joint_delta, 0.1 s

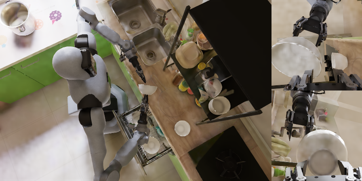R joints -46 16 -30 109 -62 17 56, 331 -92 615, 27 92 29, -29 -21 93, 62. L joints 71 -27 -6 -120 53 -29 -15, 342 20 575, 32 -94 -6, 1 7 -100, 39. Camera 222 -351 1873, 3 23 -97, 99 -14 0

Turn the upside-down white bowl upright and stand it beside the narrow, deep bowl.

R500500500500500500500486 L468461522503501501533499
